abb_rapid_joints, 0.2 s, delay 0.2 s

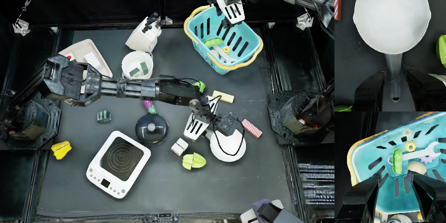R joints -47 9 5 -13 72 121, 324 -209 150, 20 -12 -97, -94 -30 -16, 44. L joints 0 48 -33 -13 59 36, -40 -137 32, -19 -28 -94, -84 54 1, 26. Camera -267 -10 806, 36 0 -93, -2 -100 -1
T_ROB_R: MoveAbsJ [-46.5,9.1,5.4,-13.0,71.9,121.3], vmax, fine, tool0;
T_ROB_R: g_MoveTo 43.9;
T_ROB_L: MoveAbsJ [-0.4,47.5,-32.6,-12.6,58.7,36.3], vmax, fine, tool0;
T_ROB_L: g_MoveTo 26.0;

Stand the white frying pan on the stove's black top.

T_ROB_R: g_MoveTo 44.2;
T_ROB_L: MoveAbsJ [-0.4,45.3,-34.7,-12.1,62.9,35.3], vmax, fine, tool0;
T_ROB_L: g_MoveTo 0.0;
